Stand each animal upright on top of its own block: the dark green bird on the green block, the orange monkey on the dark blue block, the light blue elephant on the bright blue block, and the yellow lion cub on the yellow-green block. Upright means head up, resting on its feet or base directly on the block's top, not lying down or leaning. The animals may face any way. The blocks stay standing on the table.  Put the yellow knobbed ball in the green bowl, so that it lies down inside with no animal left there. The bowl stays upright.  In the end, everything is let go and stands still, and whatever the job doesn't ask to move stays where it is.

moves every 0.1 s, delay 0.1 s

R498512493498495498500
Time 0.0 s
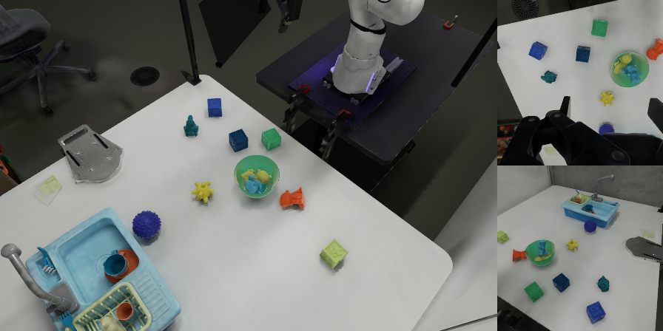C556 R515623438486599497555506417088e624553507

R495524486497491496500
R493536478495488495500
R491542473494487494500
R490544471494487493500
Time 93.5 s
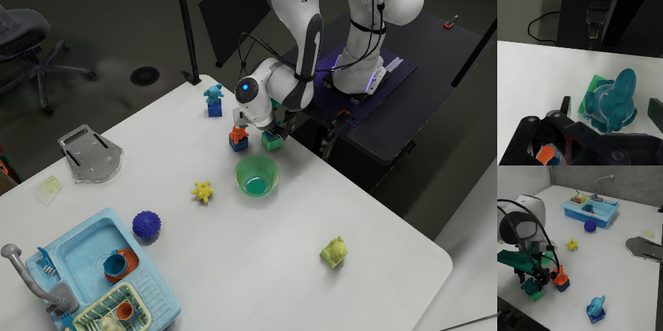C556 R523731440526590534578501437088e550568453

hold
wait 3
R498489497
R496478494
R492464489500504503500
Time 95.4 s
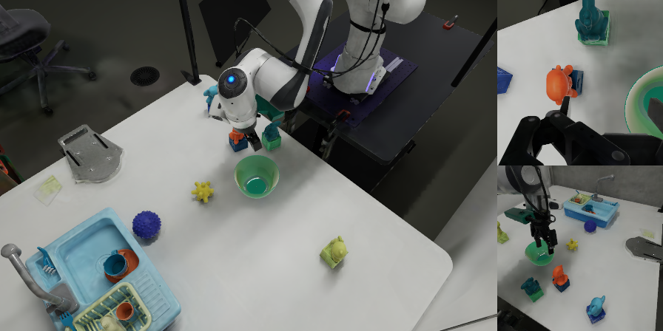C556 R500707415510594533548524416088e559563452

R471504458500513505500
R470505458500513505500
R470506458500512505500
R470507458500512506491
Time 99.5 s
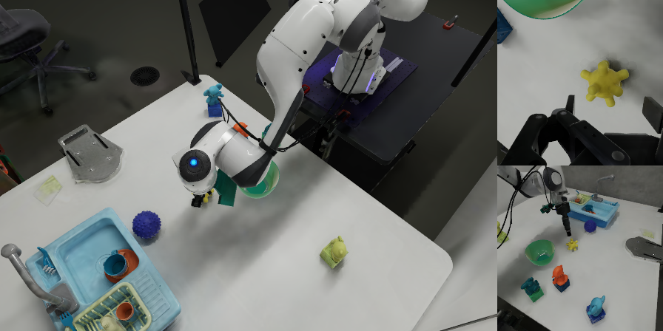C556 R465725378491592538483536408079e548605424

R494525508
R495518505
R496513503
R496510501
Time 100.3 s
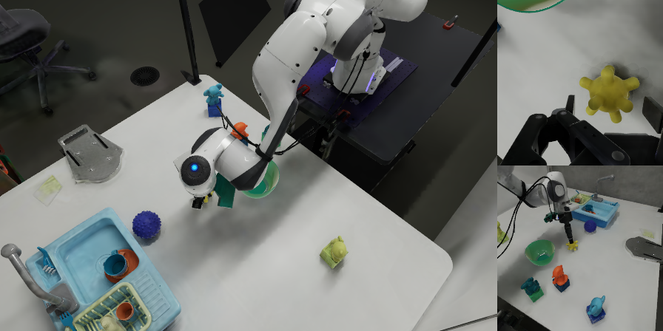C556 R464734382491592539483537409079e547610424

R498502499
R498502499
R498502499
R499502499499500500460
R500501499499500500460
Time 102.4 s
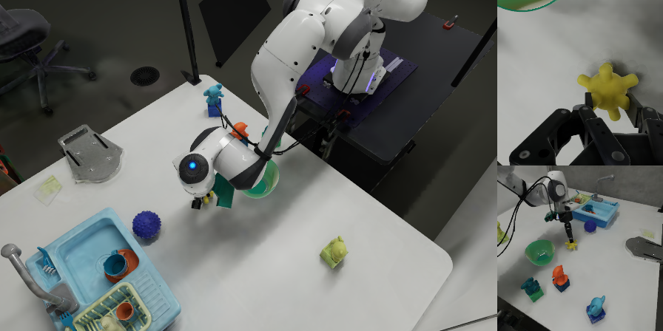C556 R464733380492593536482534408043e546608425

R541435517489517502490
R557439522489518502490
R550456522492513501490
R556460525492513501490
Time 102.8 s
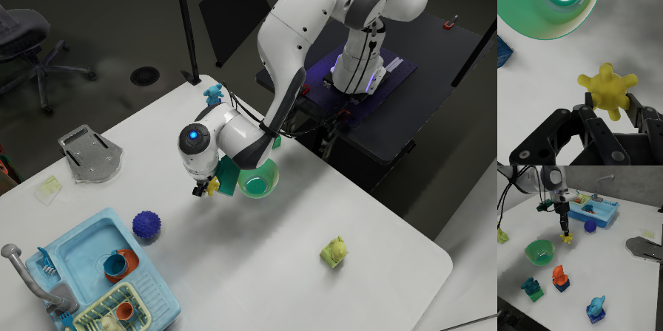C556 R471718380497596526470524408043e551591429

R554468525492513502490
R555471525492513502490
R554472525492513502490
R554475524492514502490
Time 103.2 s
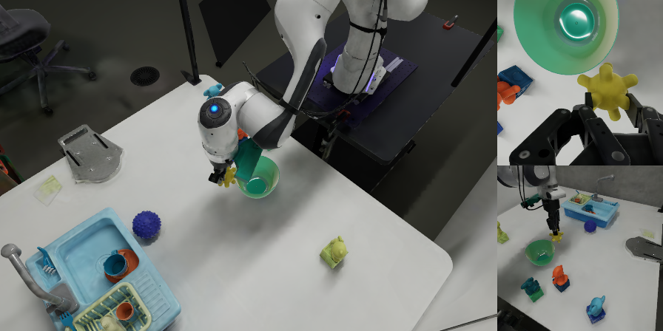C556 R485710384500598519461518410043e558576435

R550479523491514503490
R545483522492513503490
R539486520493512502490
R527488516495509502490
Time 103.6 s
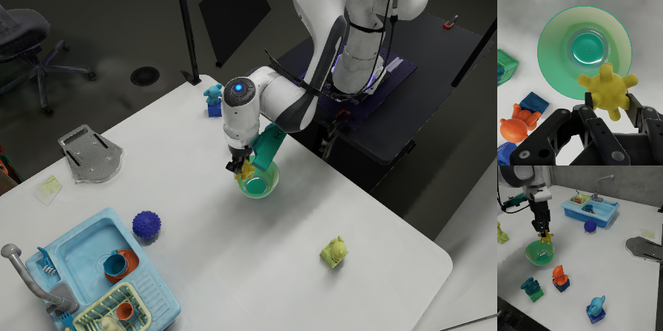C556 R498707387501599512452511413043e565566441

R520494513494509502490
R514499511494509502490
R512502510494510502490
R510502509495509502490
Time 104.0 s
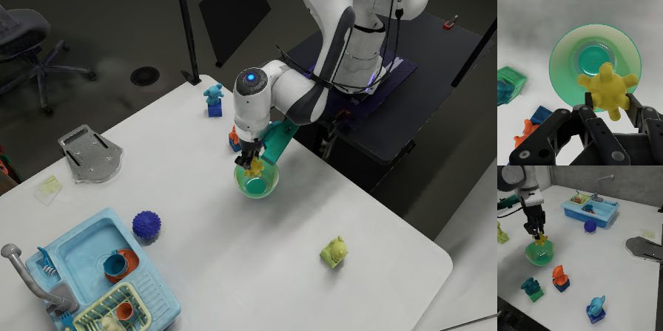C556 R505707389502600507447507416043e567563445

R509501508495509502490
R508500507495508502490
R507499507495508502490
R507499508495508502490
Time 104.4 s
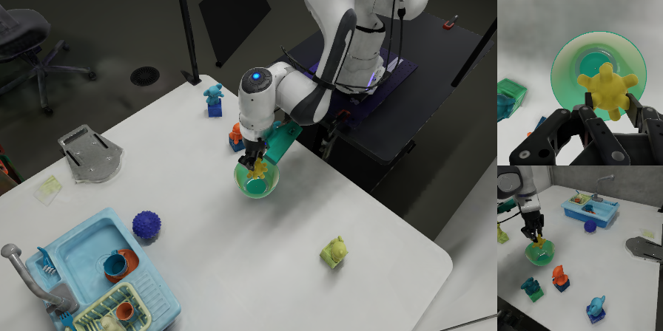C556 R507710390502600504442504419043e568563445

R504496508497507502490
R502494508498505502490
R501492506498504502490
R500492505498504502490
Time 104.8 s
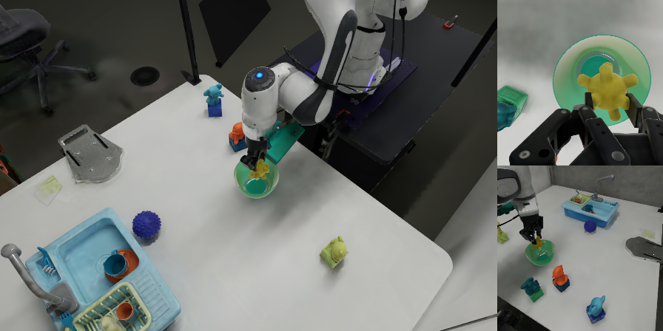C556 R509711391501600502440502420043e568562445

R500492505498504502490
R500492506498504501490
R500493506499503501490
R500494505
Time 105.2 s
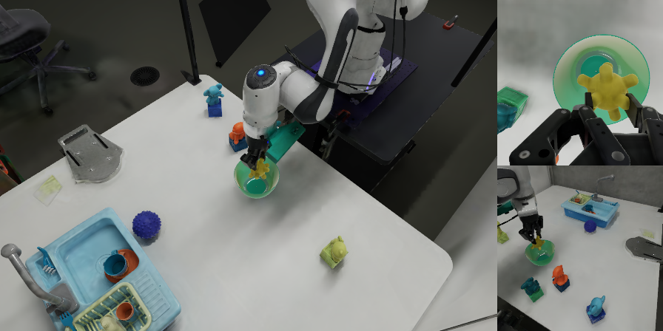C556 R509710391501600500438501421043e568562446

R499497503
hold
R498501501
R498502500
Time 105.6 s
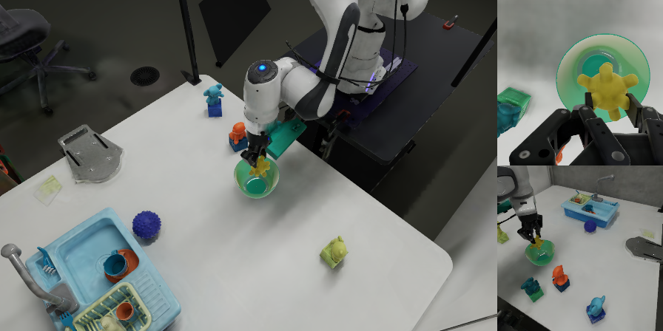C556 R509709392500600499437500422043e569560448

R498502500
R498502499
R499502499
R499502499
R499502499
R499502499
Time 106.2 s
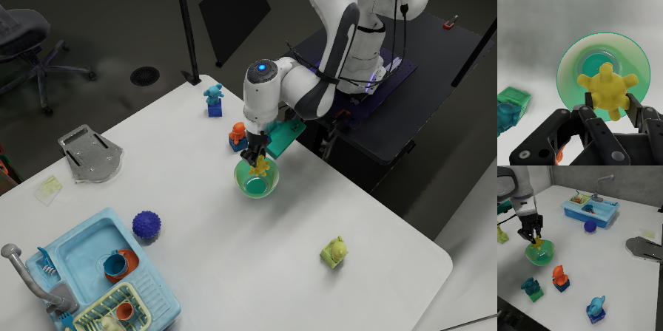C556 R509709392500600500437500423043e569560448

R499502499
R499502499
R498502499
R498502499
R498501499
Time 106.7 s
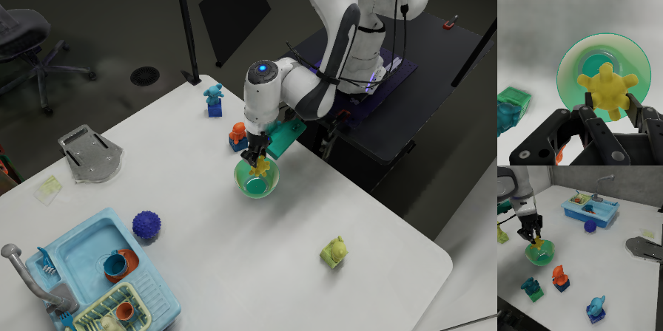C556 R509709392500600500437500422043e569560447

R498500499
R498500498
R498500499
hold
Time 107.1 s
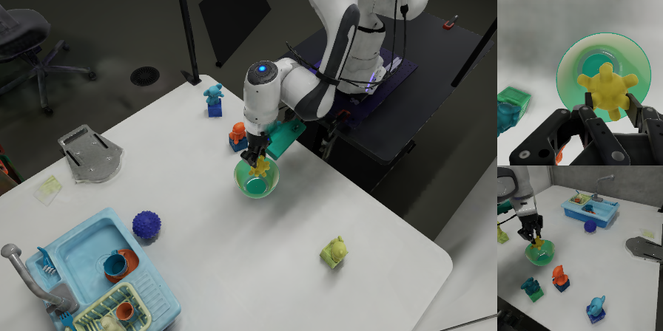C556 R509709392500600500437500422043e569561447

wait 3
R499508501
R498516502
R498531502
R498542501
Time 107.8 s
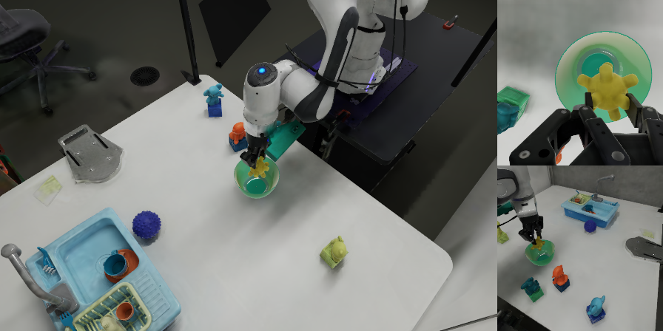C556 R508711392500600500437500422043e568562446

R499539499
R500538496
R500534494
R500529494497501498490
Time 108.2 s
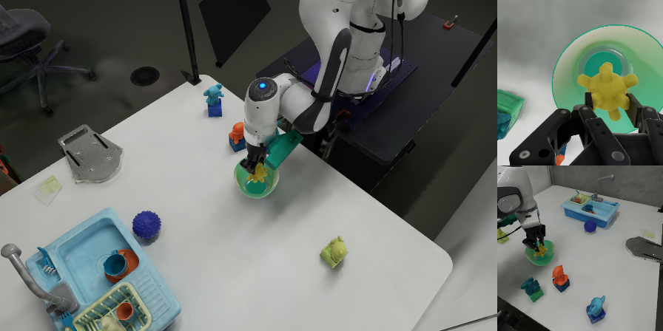C556 R508722394498600502437501422043e564568440

R500525494497501498490
R500520495497500498490
R501515495497500498490
R501509495497500498490
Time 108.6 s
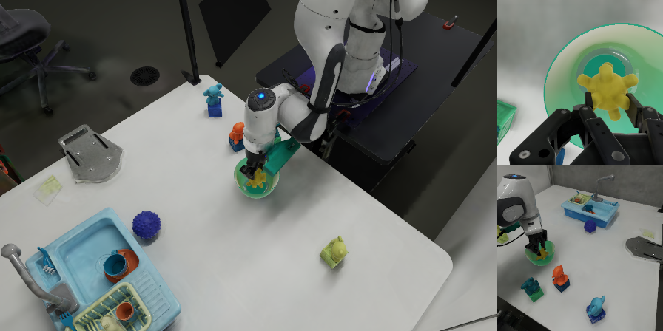C556 R507730394498600502437501422043e561573436

R502505495497501498490
R503502495497501498519
R503500495497501498519
R503500496497500498519
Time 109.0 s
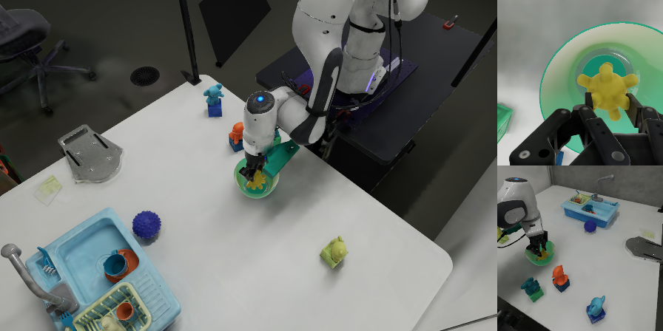C556 R507731393498600502437501422045e560574435

R503500496497500498513
R503500498
R502500499
hold
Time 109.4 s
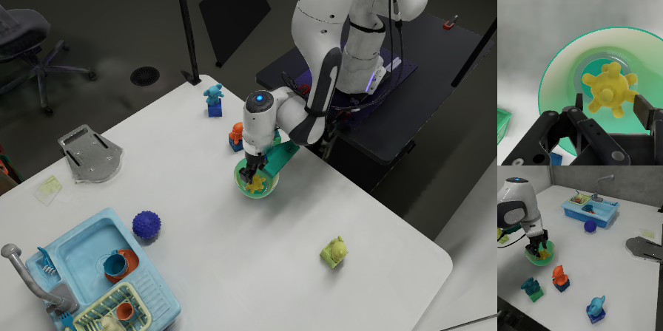C556 R508731392500600500437500422061e560574436

hold
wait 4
R501489501
R501478501
R501458501
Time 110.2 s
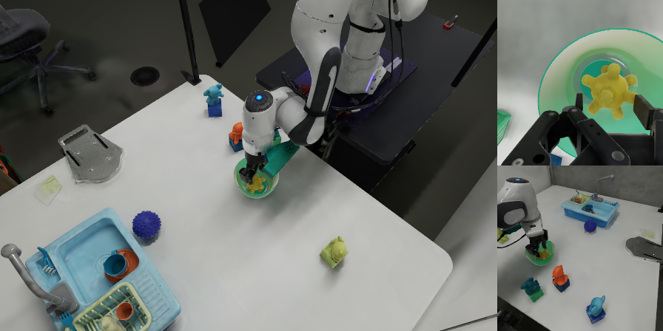C556 R508731392500600499437499422061e560574436

R503441503
R506428507
R509421510
R511419512503500499500
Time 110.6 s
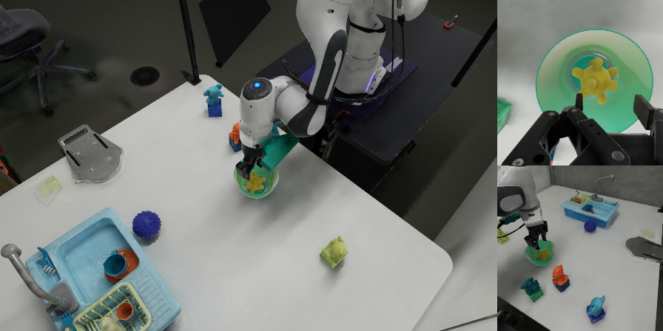C556 R505718389499600497437497422061e564567441

R512420514503501499500
R511423515504502499526
R511425515504502500526
R510447515504502500524
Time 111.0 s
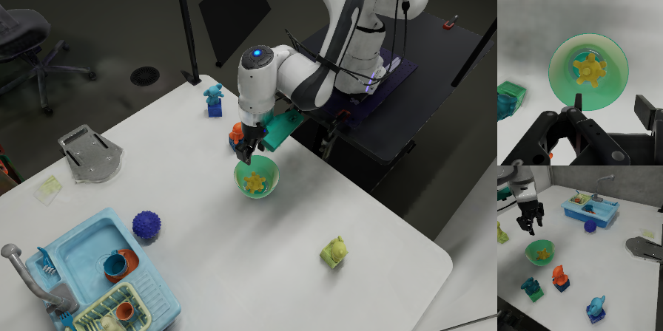C556 R506695389500600497438498422068e573557452

R509468515503502500516
R508487515504502500507
R506498515504502500500
R505500513504502501500
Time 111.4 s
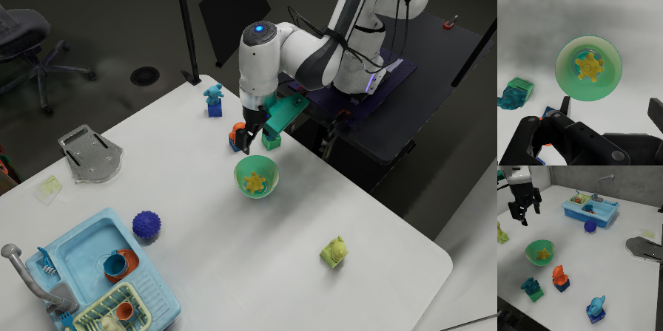C556 R507685389501600496438497422088e577552459

R504499512504502501500
R503497509503501501500
R503496506
R502496503
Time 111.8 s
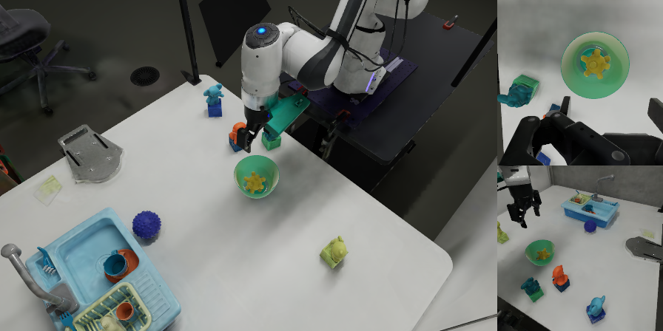C556 R508686392500600499437500422088e577552460

R501497502
hold
hold
hold
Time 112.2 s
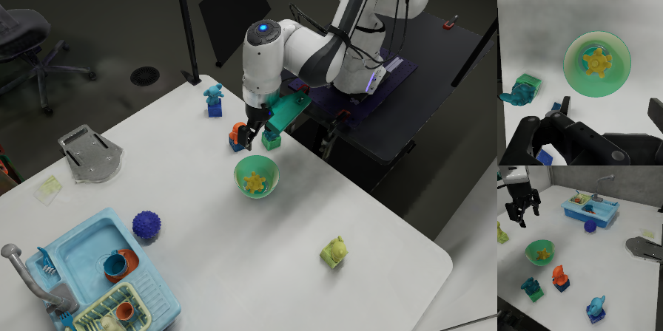C556 R508684393500600500437500423088e578551461

hold
R499501499
R499501499
R499501499
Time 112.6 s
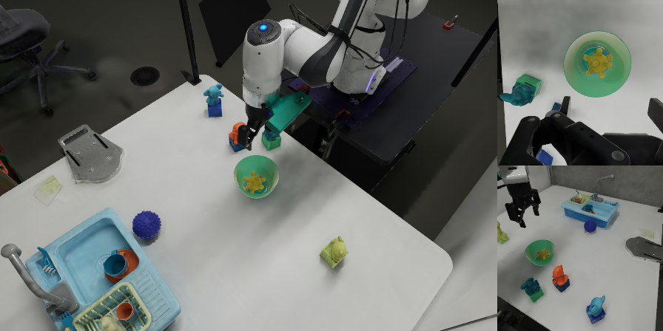C556 R508684393500600500437500423088e578551461

R499501499
R499501499
R499501499
R499501499
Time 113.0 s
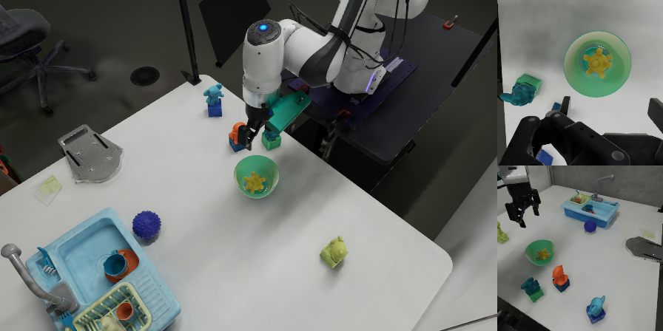C556 R508684393500600500437500423088e578551461

R499501499
R499501499
R499501499
R499501499
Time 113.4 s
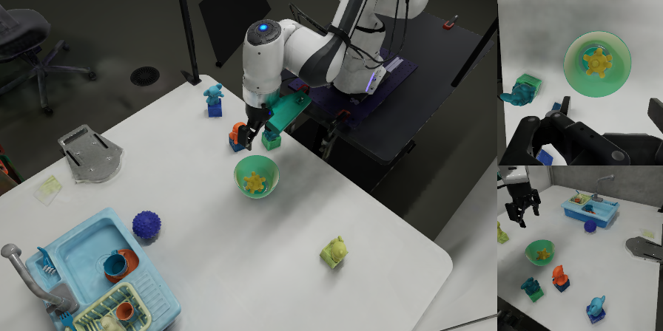C556 R508684393500600500437500423088e578551461

R499501499
R499501499
R499501499
R499501499
R499501499
done
